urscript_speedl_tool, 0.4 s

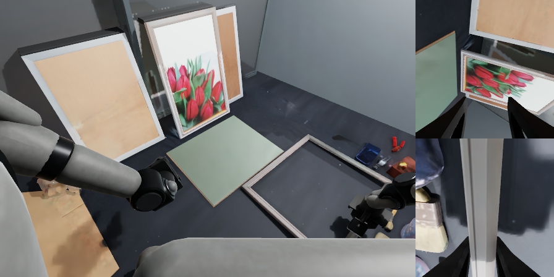R 536 716 282, 14 98 -13, -62 19 76, 25. L -138 514 382, -24 42 88, -45 -85 28, 42. Base. Camera 751, 0 72 69, 100 0 0

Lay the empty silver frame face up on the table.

speedl(in_tool([-0.002, 0.003, 0.021, -0.06, -0.01, 0.00]), a=5) # right
rq_move(255) # right
speedl(in_tool([0.000, 0.000, 0.000, 0.00, 0.00, 0.00]), a=5) # left
rq_move(137) # left
set_base([0.000, 0.000, 0.000])
